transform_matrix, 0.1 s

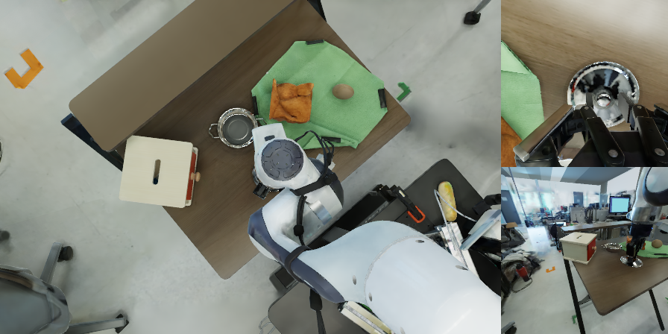R 582 94 22, -1 -1 -100, -35 94 -1, 39. Camera 564 174 1003, 6 -5 -100, -61 -80 0
matrix: -0.937 -0.348 -0.005 0.582 -0.348 0.937 -0.011 0.094 0.009 -0.009 -1.000 0.022; gripper: 0.039

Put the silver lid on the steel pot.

matrix: -0.938 -0.346 -0.006 0.582 -0.346 0.938 -0.004 0.095 0.007 -0.002 -1.000 0.021
